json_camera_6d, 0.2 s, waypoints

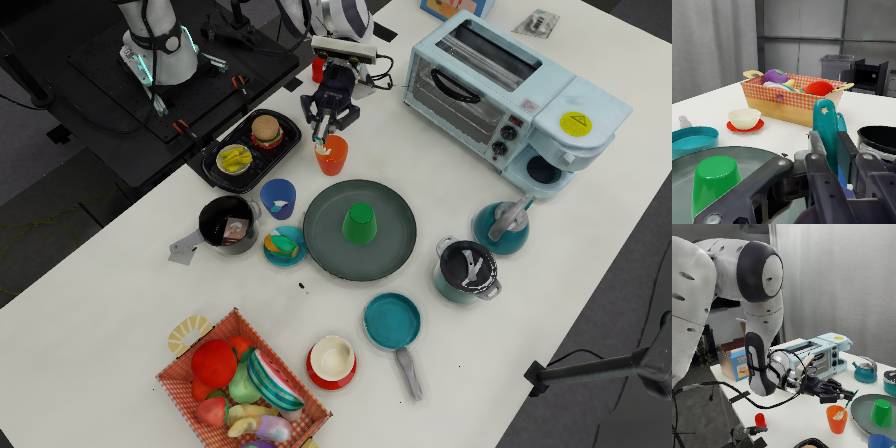R -32 -182 884, -25 88 -40, -97 -24 9, 17. Camera 880, 1 -45 -89
{"arm": {"position": [-0.032, -0.182, 0.884], "rotation": [0.013, -0.411, -0.911, -0.967, -0.236, 0.093], "gripper": 0.017}}

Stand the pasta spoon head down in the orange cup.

{"arm": {"position": [-0.020, -0.173, 0.904], "rotation": [-0.020, -0.427, -0.904, -0.978, -0.180, 0.107], "gripper": 0.000}}
